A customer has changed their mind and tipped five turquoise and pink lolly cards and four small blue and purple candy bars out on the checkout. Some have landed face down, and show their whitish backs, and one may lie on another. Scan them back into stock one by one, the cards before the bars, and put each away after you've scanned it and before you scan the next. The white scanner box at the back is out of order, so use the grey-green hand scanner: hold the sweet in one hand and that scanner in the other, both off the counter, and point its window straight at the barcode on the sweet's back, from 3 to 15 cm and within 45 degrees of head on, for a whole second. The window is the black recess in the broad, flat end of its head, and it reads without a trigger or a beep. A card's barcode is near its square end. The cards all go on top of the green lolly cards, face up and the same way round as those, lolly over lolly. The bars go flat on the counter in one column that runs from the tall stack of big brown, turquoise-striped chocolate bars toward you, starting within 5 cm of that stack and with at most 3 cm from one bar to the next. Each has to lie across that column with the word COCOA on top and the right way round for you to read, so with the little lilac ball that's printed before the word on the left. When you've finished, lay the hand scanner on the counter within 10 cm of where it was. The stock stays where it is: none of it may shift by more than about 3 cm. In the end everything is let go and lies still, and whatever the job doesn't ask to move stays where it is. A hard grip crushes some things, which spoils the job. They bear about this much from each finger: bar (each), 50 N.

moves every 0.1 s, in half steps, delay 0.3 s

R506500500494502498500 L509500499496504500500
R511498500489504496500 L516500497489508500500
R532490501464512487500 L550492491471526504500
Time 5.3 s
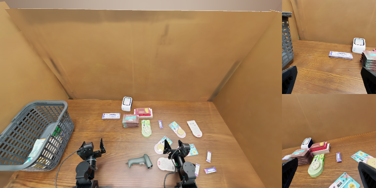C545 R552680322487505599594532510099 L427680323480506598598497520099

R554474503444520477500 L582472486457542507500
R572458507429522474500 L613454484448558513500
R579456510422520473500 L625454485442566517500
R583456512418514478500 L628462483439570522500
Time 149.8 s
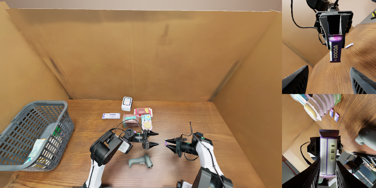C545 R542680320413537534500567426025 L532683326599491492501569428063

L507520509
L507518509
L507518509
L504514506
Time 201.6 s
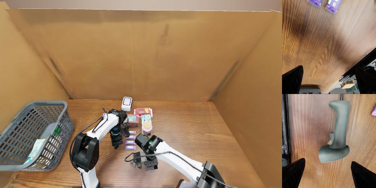C545 R515699298500600501486499599076 L457699325482595476544486411080

hold
hold
hold
hold
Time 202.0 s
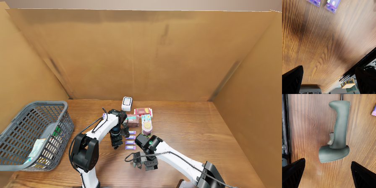C545 R515699298500600501486499599076 L457699325482595476544486411080

hold
hold
hold
hold
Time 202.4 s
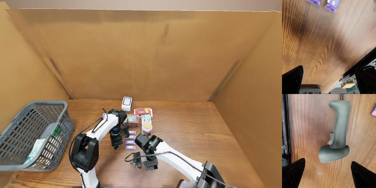C545 R515699298500600501486499599076 L457699325482595476544486411080

hold
hold
hold
hold
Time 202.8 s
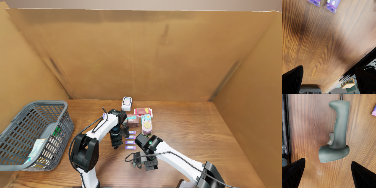C545 R515699298500600501486499599076 L457699325482595476544486411080

done
